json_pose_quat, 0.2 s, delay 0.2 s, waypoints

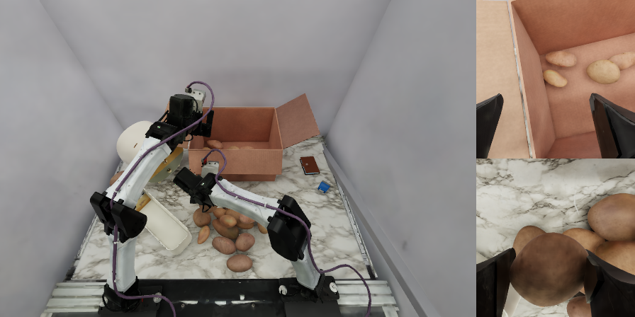R 315 43 132, 59 1 -81, -9 -99 -7, 69. L 550 75 310, 88 -18 -45, -25 -96 -10, 92. Camera -59 -59 851, 62 -3 -78, -5 -100 0
{"right": {"position": [0.315, 0.043, 0.132], "rotation": [0.020, -0.950, 0.053, -0.308], "gripper": 0.069}, "left": {"position": [0.550, 0.075, 0.310], "rotation": [0.022, 0.840, -0.133, 0.526], "gripper": 0.092}}

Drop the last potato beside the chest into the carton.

{"right": {"position": [0.329, 0.018, 0.216], "rotation": [0.040, -0.945, 0.049, -0.321], "gripper": 0.028}, "left": {"position": [0.530, 0.111, 0.318], "rotation": [0.019, 0.849, -0.166, 0.501]}}
